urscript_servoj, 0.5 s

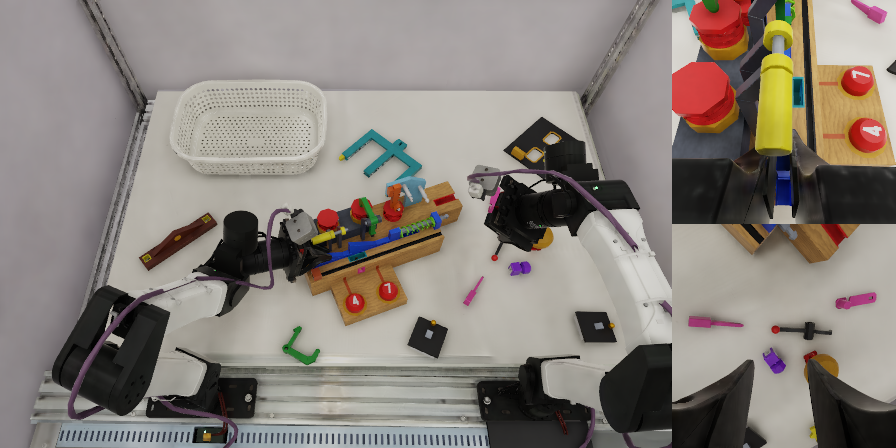R joints 3 70 64 -57 -22 -60, 274 -251 173, 40 39 -83, 88 -41 23, 45. L joints -23 74 21 33 44 15, 253 79 99, 35 -90 -25, -93 -37 1, 9. Camera -182 46 958, 50 1 -86, 1 -100 -1
servoj([0.0575, 1.2170, 1.1157, -0.9865, -0.3785, -1.0401]) # right
rq_move(127) # right
servoj([-0.3984, 1.2979, 0.3644, 0.5682, 0.7672, 0.2549]) # left
rq_move(230) # left

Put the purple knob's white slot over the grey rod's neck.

servoj([-0.1112, 1.5719, 1.1429, -1.1531, -0.2580, -1.8069]) # right
rq_move(112) # right
servoj([-0.3962, 1.2979, 0.3586, 0.5825, 0.7714, 0.2566]) # left
rq_move(244) # left
